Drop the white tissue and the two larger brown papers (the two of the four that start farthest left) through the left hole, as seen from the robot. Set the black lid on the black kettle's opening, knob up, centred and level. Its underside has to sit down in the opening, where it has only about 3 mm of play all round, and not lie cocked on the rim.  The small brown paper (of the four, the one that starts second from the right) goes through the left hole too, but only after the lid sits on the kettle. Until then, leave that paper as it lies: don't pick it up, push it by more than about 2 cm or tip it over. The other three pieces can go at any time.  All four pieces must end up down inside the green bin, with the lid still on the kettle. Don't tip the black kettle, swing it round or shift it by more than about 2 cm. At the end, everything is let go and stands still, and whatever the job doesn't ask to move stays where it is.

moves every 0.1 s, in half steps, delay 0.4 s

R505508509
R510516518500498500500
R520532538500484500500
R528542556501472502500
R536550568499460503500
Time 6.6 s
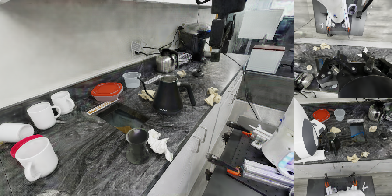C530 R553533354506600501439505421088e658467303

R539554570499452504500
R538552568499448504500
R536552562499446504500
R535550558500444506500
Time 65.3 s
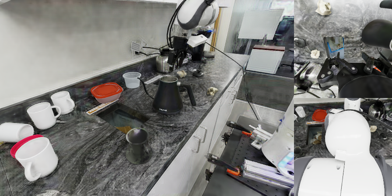C530 R539569438491599510434501425087e612454347

R541530598495496497500
R541530596495496497500
R541530598495496497500
R543530598493496498500
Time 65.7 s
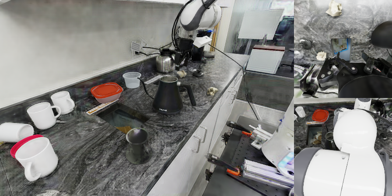C530 R549572448492599508434501425087e610455351

R543532598493494498500
R543532598493494498500
R544534599493494498500
R544534599493496498500
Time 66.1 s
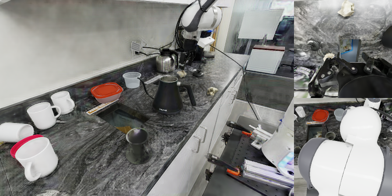C530 R559575458494600507434502425087e607457356

R546536599495496497500
R546536599495494497500
R546538599493494498500
R546538599494494500500
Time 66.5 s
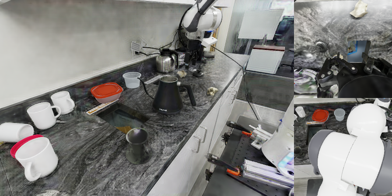C530 R568577469496600505434501425087e603460363

R546540601494494500500
R546542601494494500500
R543546598494494500500
R538546593494494502500
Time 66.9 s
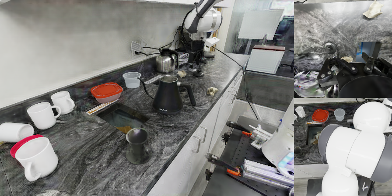C530 R578580479499600504434502425087e601464371

R522542577495494504500
R515546567495494504500
R505546557497494505500
R501546550497494505500
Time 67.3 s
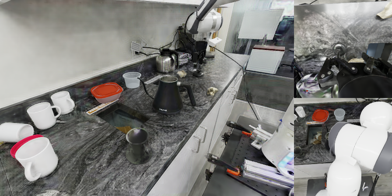C530 R588583490502600502434502425087e600470379

R498546547496494508500
R496542541496494508500
R492542536496494508500
R486542529498494507500
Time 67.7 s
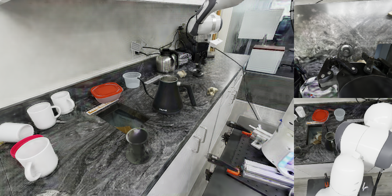C530 R594586496503600501433503425087e599475385

R483544524498494507500
R480544523499494509500
R483542524499494509500
R484538528499494509500
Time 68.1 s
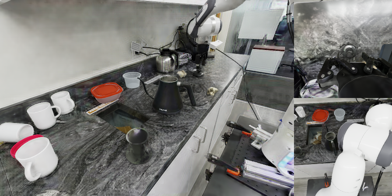C530 R596589499504600501433503426087e599477388

R486534529500494508500
R486530529500494508500
R484528528500494508500
R484528528500494508500
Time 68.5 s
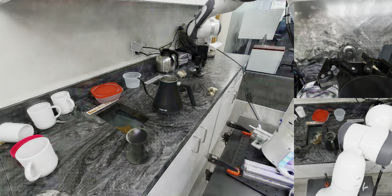C530 R596591498504600499433502426087e599478389

R484528528500494508500
R489526526502494506500
R494520521
R496510514
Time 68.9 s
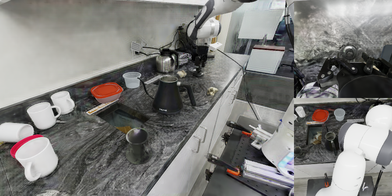C530 R595592499504600499433502425087e599479389

R495500506
R496492501
R497490497
R500492494
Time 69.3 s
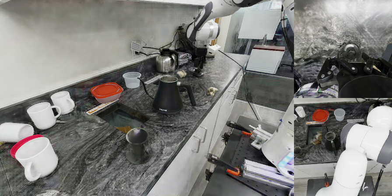C530 R594596502501600499435500424087e599482392

R501496491
R501496491
R501496491
R501496491
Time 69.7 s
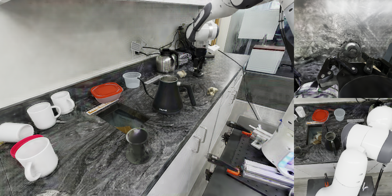C530 R594596503501600500436501423087e598483393

R501496491
R501496491
R501496491
R501496491
R500498494
R499498496
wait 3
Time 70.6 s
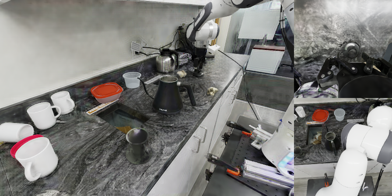C530 R594595502500600500435500424087e599482392

hold
hold
hold
hold
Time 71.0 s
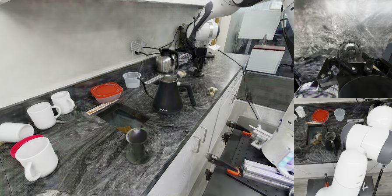C530 R594595502500600500436500424087e599482392

R505502496
R510504491
R510504491
R508500491
R506496494
R505494496
R503494497
R504496499
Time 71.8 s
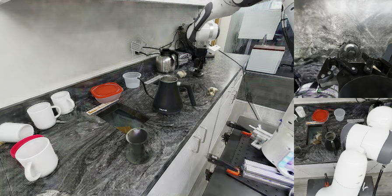C530 R594596501500600500435500424087e599482392

R504498499
R504498499
hold
hold
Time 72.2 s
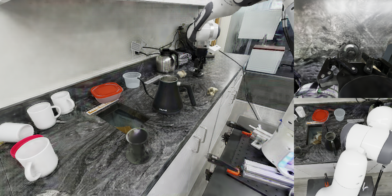C530 R594596501500600500435500424087e599481391

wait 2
R500500500500500500460
R500500500500500500460
R500500500500500500460
R500500500500500500460
R500500500500500500460
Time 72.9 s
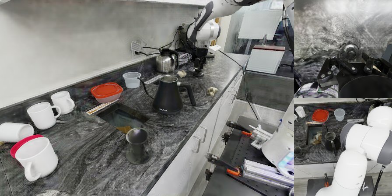C530 R595595501500600500435500424087e599481391

R500500500500500500460
R502502499498500501464
R502502499498500501464
R500500500500500500464
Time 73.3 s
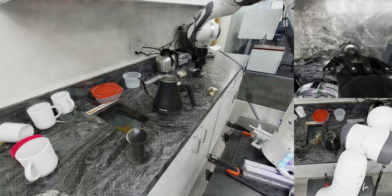C530 R594595501500600500435500424042e599481391

hold
hold
hold
hold
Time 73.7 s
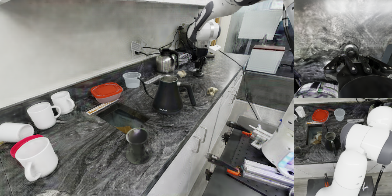C530 R595595501500600500435500424037e599481391

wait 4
R500488500
R500474500
R496452480
R492434461
R485430433
R481432412
R479440400
R477448394497506499490
R480454395497506499490
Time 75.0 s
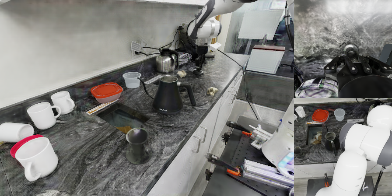C530 R594591500500600501437501423037e600478388

R479456400
R480458402500506500490
R480458404503506501490
R477458407504506501490
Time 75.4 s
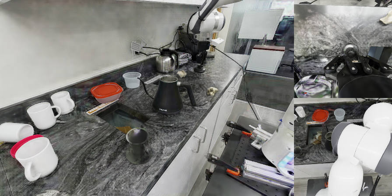C530 R591582487500600500437500422037e602469378

R476456409504506501490
R470456411505506503490
R467456414505506503490
R461456416505506503490
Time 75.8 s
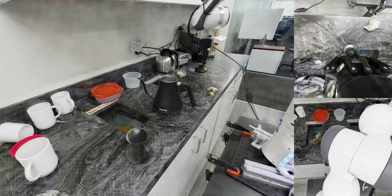C530 R588577473501600498438499422037e606461367

R457454417505506503490
R449454419505506503490
R448454422504506501490
R446452423504506501490
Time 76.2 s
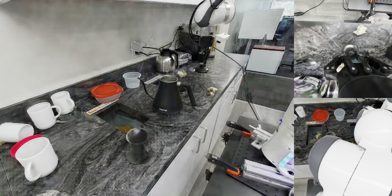C530 R584573459501600498438499422037e612456356

R444452423502508499490
R443452426502508499490
R442452430502508499490
R439454433502506499490
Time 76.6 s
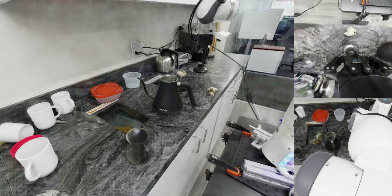C530 R576568447500600499438499422037e618453347

R436454436502506499490
R435456439504506499490
R431456442504506499490
R429456443504506499490
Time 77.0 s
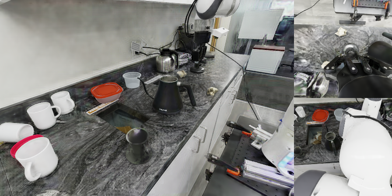C530 R567564436500600499437499422037e622452341

R430456444502508499490
R428456445502508499490
R426456446500508500490
R422454447501508502490
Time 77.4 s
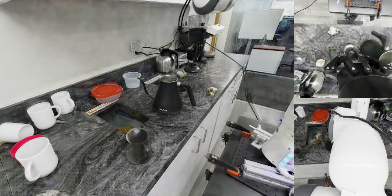C530 R557560427500600499438499422037e624452337

R419452448501508502490
R416452447499508503490
R413452443499508503490
R411456444497508503490
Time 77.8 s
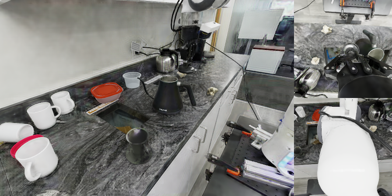C530 R547557418501600500438501422037e625452335

R414462445497508503490
R429470460494508502490
R437480467494508502490
R442488474494508502490
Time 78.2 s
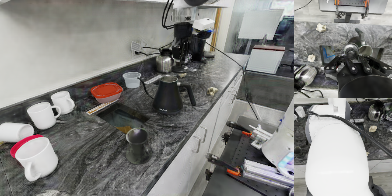C530 R537553409501600502438502421037e624452334

R443494478494510502490
R443498480494510502490
R443498484494510500490
R450498493494508502490
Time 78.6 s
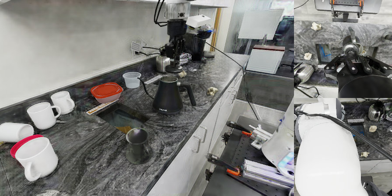C530 R530550402501600503439502421037e623452333

R455502497494508502490
R458506501494508502490
R461510502494508502490
R458512501497508503490
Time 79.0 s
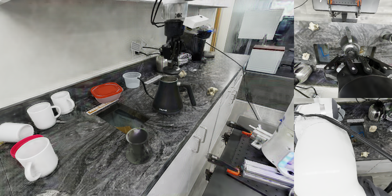C530 R527550399501600502438502421037e622452333

R458512501497508503490
R459508502497508503490
R463504501497510503490
R463500503497510505490
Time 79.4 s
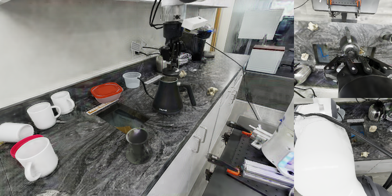C530 R526552398502600502438503421037e621452334

R463496503497508505490
R463496503497508505490
R465496503497508505490
R468498504497506503490
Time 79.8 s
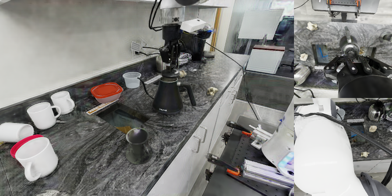C530 R525554398502600501438503421037e620452334

R476498503
R485500505
R492500502
hold
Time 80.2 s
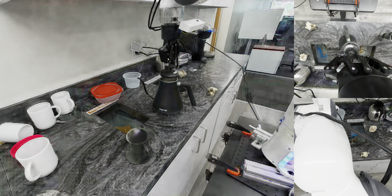C530 R523553398501600501437501423037e619452335

R506498498
R507496496
R507496496
R507496496
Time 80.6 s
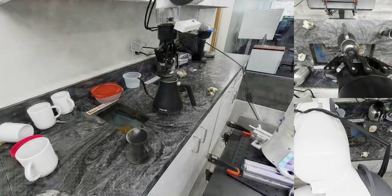C530 R520554399500600500436500423037e617452336

R507496496
R507496496
R507496496
R507496496
R508496498
R506496498
R506496498
R504498499
R504498499
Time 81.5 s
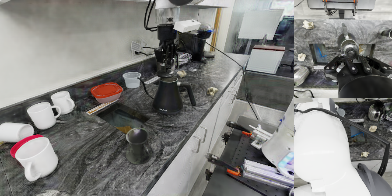C530 R520554399501600500436500424037e616452336

hold
R504502499
R504504499
R502504499
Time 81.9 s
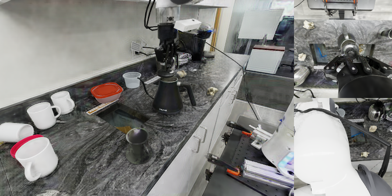C530 R520553399501600500436500424037e617452336

hold
hold
hold
hold
R503502501
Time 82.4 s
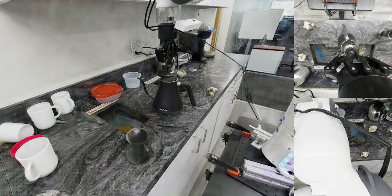C530 R521553398501600500436500424037e617452336

R506506498
R511510496
R514512498
R512512498
R511510501
R506506505
R502504508
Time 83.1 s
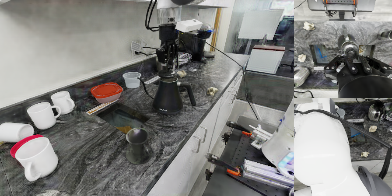C530 R522554398501600499436500424037e618452336

R500502508
R499502509
R497502509
R497502509
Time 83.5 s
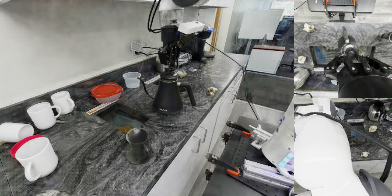C530 R524555396502600499436500424037e619452335

R498502507
R500500506
hold
hold
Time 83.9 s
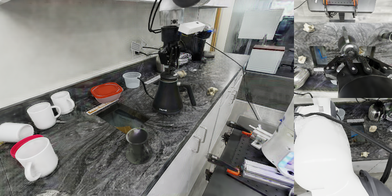C530 R524555397501600499435500424037e619452335

hold
hold
hold
R501506502
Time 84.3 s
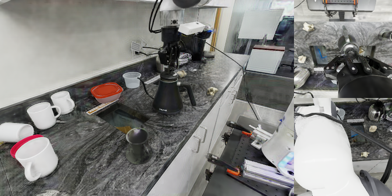C530 R524555397500600500435500424037e619452335

R501512502
R500512500
R500516500
R501518502
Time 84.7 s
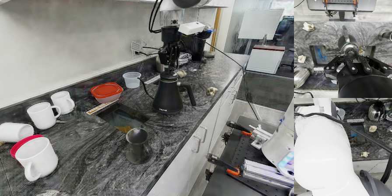C530 R524555397500600500436500423037e619452335

R499516503
R499512503
R497510503
R497508503
